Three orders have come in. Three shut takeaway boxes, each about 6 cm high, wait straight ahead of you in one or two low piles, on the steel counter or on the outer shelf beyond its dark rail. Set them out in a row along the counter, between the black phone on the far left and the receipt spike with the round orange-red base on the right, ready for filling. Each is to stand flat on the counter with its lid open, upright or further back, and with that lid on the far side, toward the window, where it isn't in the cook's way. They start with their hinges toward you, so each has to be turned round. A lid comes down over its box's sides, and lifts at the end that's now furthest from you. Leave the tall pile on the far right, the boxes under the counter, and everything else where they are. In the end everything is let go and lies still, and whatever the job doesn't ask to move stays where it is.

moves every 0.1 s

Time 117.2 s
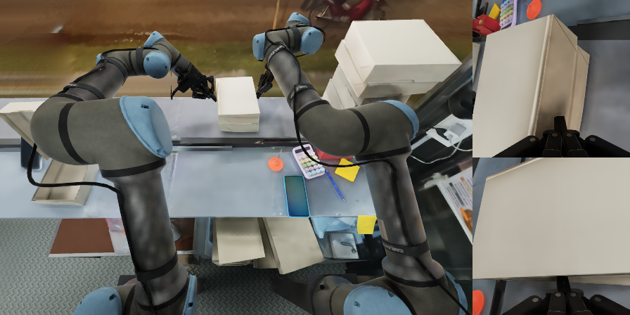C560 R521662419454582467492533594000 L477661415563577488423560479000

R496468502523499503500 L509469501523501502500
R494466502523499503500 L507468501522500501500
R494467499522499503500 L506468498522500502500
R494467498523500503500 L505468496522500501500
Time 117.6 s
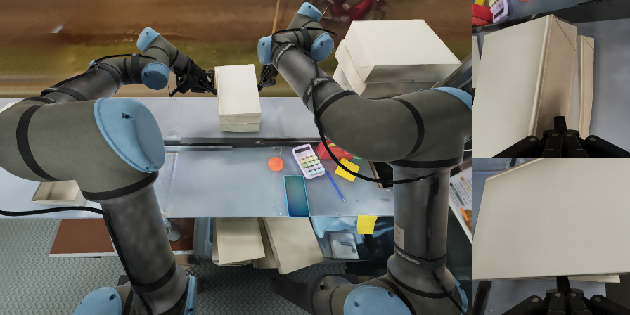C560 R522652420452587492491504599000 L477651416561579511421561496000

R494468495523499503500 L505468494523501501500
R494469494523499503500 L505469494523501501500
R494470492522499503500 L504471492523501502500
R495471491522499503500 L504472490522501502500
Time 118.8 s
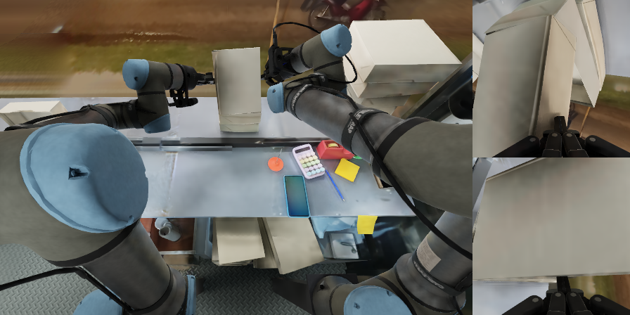C560 R523631412446571546493442581000 L478631408556559558418546533000

R496497499 L503498498
R496497499 L503498498
R496497499 L503498498
R496497499 L503498498
R496497499 L503498498
R496497499 L503498498
R496497499 L503498498
R496497499 L503498498
R496494496505499501500 L504494495505501500500
R496491492509499501500 L504491492509501501500
R497486486517499502500 L504486485516501501500
R497482482521499503500 L504484481521501502500
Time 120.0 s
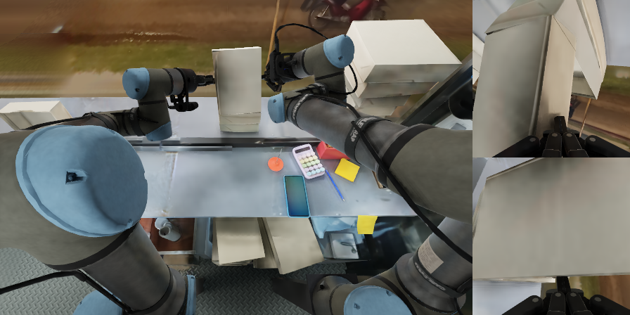C560 R523629409446563555493431572000 L478628405556551565417540539000

R498482478524498503500 L505483477524501502500
R498483477524499502500 L505485477524501502500
R498486476524499502500 L505489476523501502500
R498487475524499503500 L504491475523501502500
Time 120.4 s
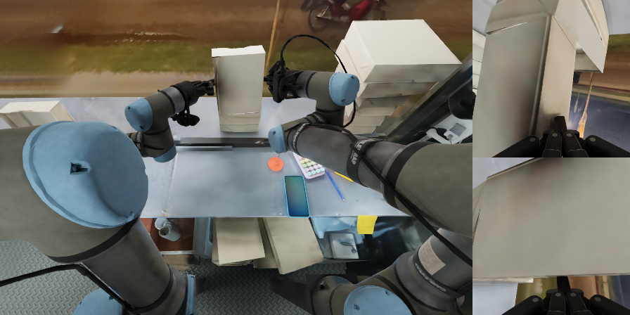C560 R524623401444542572496412548000 L479622396554530578416523549000

R499490475524498503500 L505492474523501502500
R499493474523499502500 L504494474523501502500
R498496479519499502500 L504497478519500502500
R498498483515499501500 L503499483514500501500
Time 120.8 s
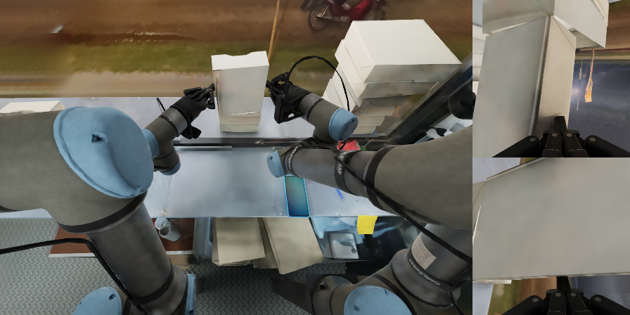C560 R524621393443519580498402522000 L480620388554509584416506553000

R497505492508499501500 L503506492507500500500
R497511497 L503512498
R501510501 L498511500
R504505501 L494505499
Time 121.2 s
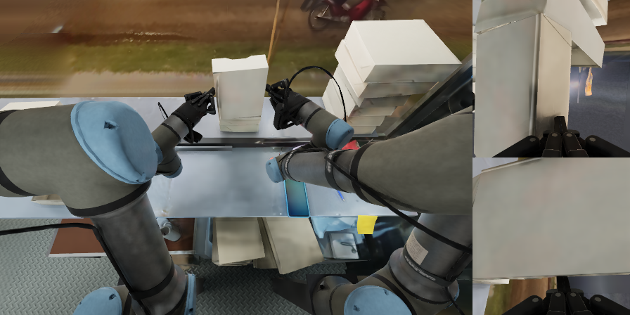C560 R524623392442515580499402517000 L479623387554506584416504554000

R513501501 L487501497
R520500503 L480500498
R515500502 L485499498
R507500501 L493498499
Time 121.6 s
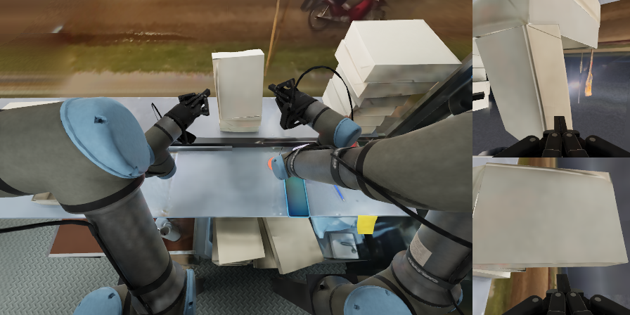C560 R529624392442515580499402517000 L475624386554506584416505554000

hold
hold
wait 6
R500502505493500499500 L500502504493500500500
R499504509487499498500 L500504508487499499500
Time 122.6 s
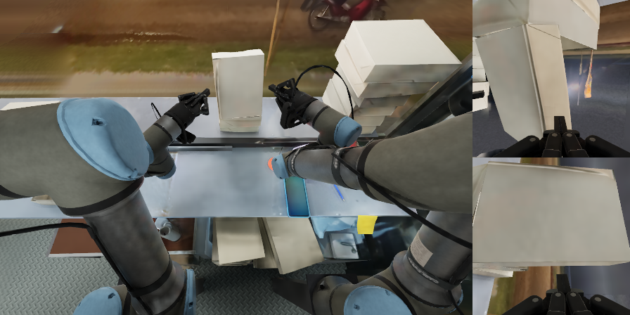C560 R530625394442520579497403522000 L474624387554510584416507553000

R499505516476498497500 L500507513476499497500
R499507520471498497500 L501510516470498496500
R498506520468498497500 L503509516468498496500
R495507517471498497500 L505508515471498497500
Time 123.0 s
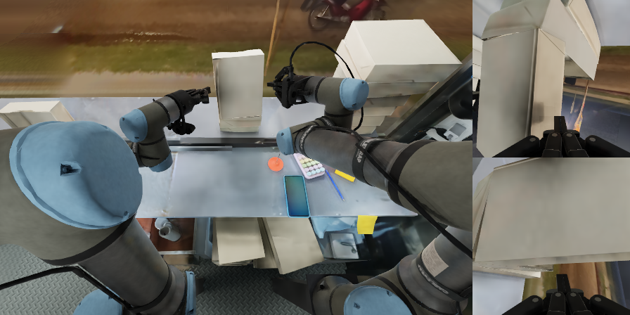C560 R529628401442549565493417555000 L474627393553537576415529544000

R489504509482498498500 L512505511483499498500
R483502504493499499500 L518503508493500499500
R485500499 L517502504
R490500500 L510502502
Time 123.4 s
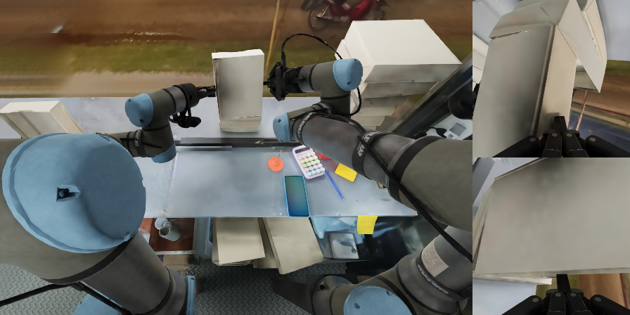C560 R524629402442556559491424564000 L479628395553544572415535541000

R496500499 L504501501
R497500499 L502502500
R498500499 L502501500
R498500499 L502502500
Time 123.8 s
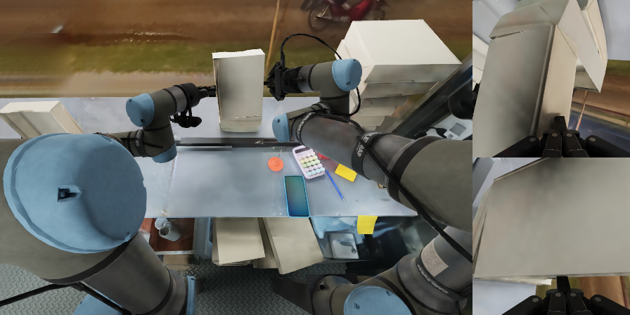C560 R524629402442556559491424564000 L479628395553544572415535541000

R498500499 L502502500
R498500499 L502501500
R498500499
R498500499
R498500499
R498500499 L502501500
R498500499 L502501500
R498500499 L502500500
R498500499
R498500499
R498500499
R498500499
R498500499
R496494492508500502500 L505495493508500501500
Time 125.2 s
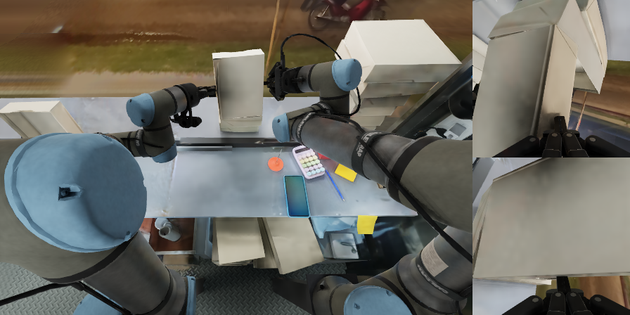C560 R524629402442555559491423563000 L480628395553544573415534541000

R497489485515500503500 L506490486515500502500
R497488482517500503500 L506490483517500502500
R497490485513499502500 L506493486513501502500
R496492488510499501500 L505495488510501501500
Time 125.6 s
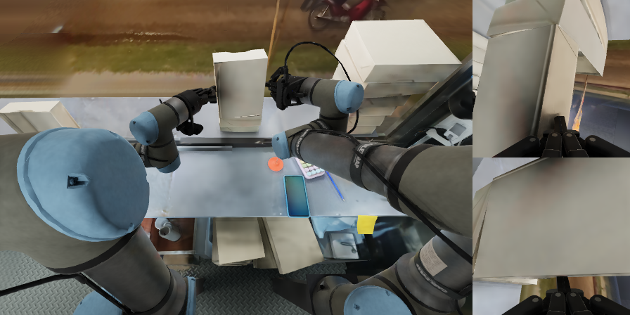C560 R525625397441542569494412548000 L480624391551530580414523546000

R497493488509499501500 L505496489509501501500
R496495489508499501500 L505497490508501501500
R496496489508498501500 L505497491507501501500
R496497491507498501500 L505498491506501501500
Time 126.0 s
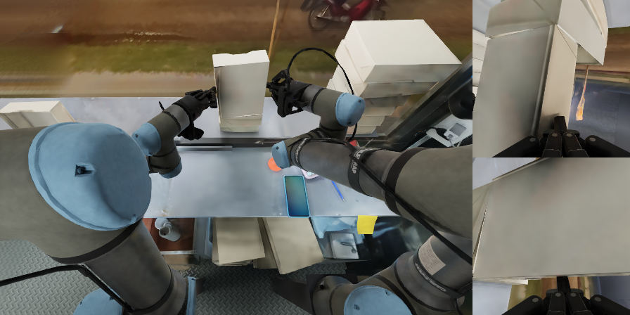C560 R525623394441533573495408538000 L481623387550523583414517548000

R496498491506499501500 L505498492506501501500
R496498492505499501500 L504499493506501501500
R496499493505499501500 L504499493505501500500
R496499494504499501500 L504500494504501500500
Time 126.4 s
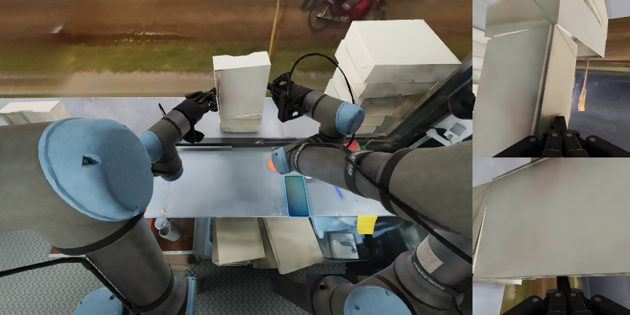C560 R525622392440527575496405531000 L481622385550517585414513549000

R496499494504499501500 L504500494503501500500
R496499494503499500500 L504500495503501501500
R496500494503498500500 L504500495503501501500
R496500494503499500500 L504501495503501500500
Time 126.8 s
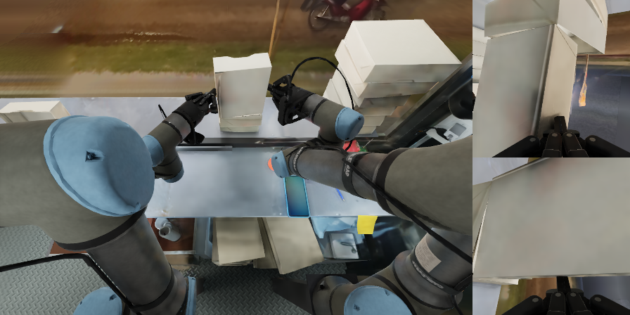C560 R525622391440524577496404527000 L481621384550514585413510549000

R496499495503499501500 L504501495503501500500
R497500495503499501500 L504501496
R497500496 L504500496502502500500
R496500495502499500500 L504501496502501500500
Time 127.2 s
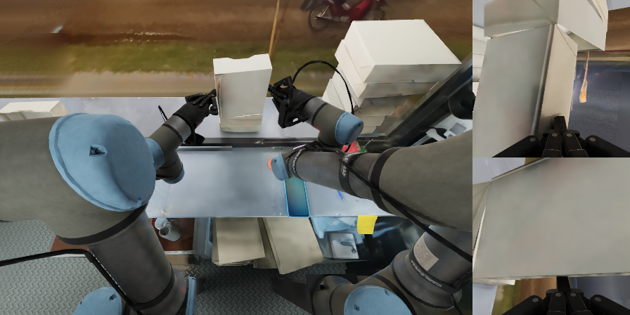C560 R526622390440521577497403524000 L481621383550511586414508550000

R496500496502499500500 L504501496503501500500
R496499495503499500500 L503501496
R497500496 L504501496502501500500
R497500495502498500500 L504500496502501501500
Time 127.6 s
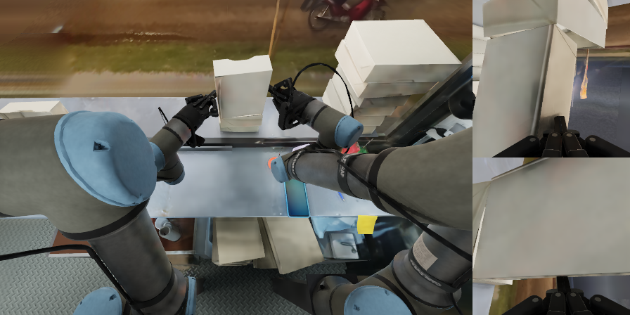C560 R526621389440518578497402521000 L481621382550508586413506550000

R496500496502499501500 L504500496503501501500
R496500495503499501500 L504500496
R496500496 L504501496502501500500
R496500497 L503501497
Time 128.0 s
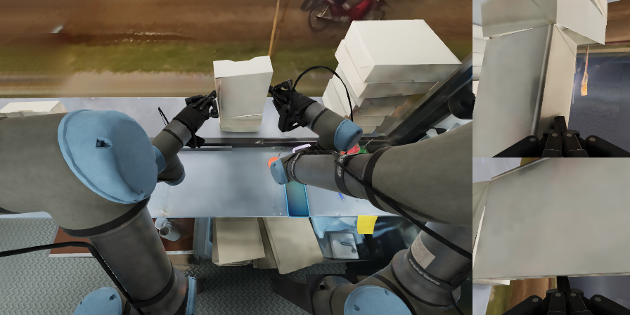C560 R526621388440515579498402518000 L481621381550507586413504550000

R496500498 L503501498
R496500498 L503501498
R496500498 L503501499
R496500498 L503501499
R496500498 L503501499
R496500498 L503501499
R496500498 L503501499
R496500498 L503501499
R496500498 L503501499
R496500498 L503501499
R496500498 L503501499
R496506499 L503506500
R496511500 L503512501
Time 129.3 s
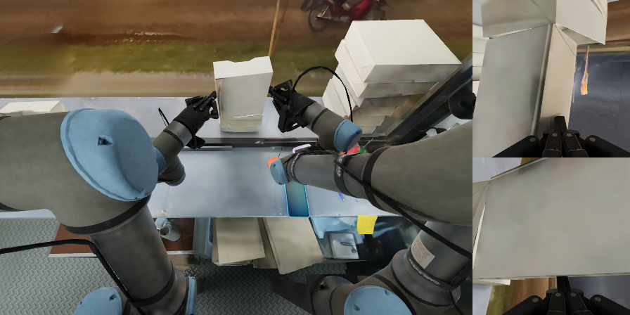C560 R526622388440515579498402518000 L481622381550506586413504550000

R500510500 L499511500
R504505500 L495506499
R512501501 L488502497
R519501503 L481501498
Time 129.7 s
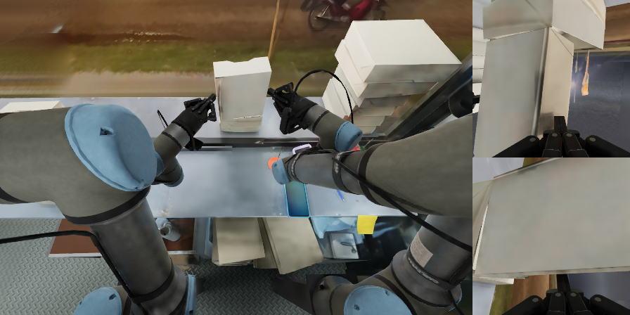C560 R528624388439516578498402518000 L479624380551506586414504551000

R521500503 L483505504493498501514
R519500502 L488507512487497503500
R522501495496499500500 L488514522476493506509
R525502488491498501500 L485518529469491507500
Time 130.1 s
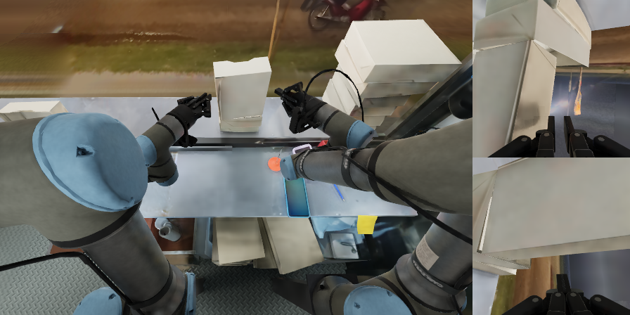C560 R536625387439518577498402521000 L473628386545527585411510544012

R528502479486498502500 L484520532464490508504
R527502476484498502500 L484519532464490508506
R527503473483498502500 L485519531465490508512
R526503473483497502500 L485519531465490508505
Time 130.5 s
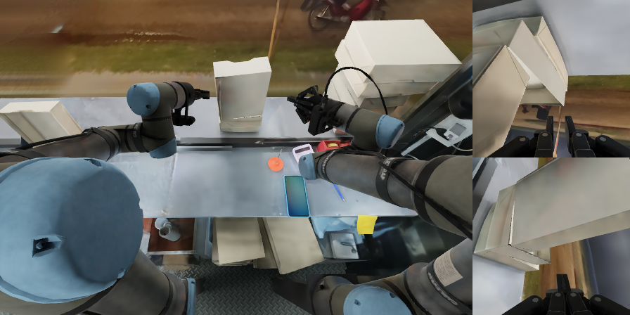C560 R546626379436532570499409540000 L467636398530567568405517525020

R526503473483498502500 L490519529465490508513
R526502473483498502500 L495519527464490508507
R526502473483498502500 L506519525464490508517
R526502473483497503500 L514519525464490508510
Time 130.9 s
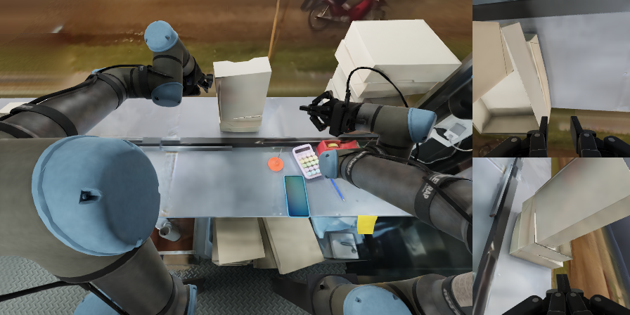C560 R555628369433544559500420560000 L466642408514593533401514505035

R526502473483497502500 L526519523464490508520
R526502473483497502500 L533518520464490508510
R522501478486498501500 L531514515470492506514
R517501484490499502500 L524511511477494505505
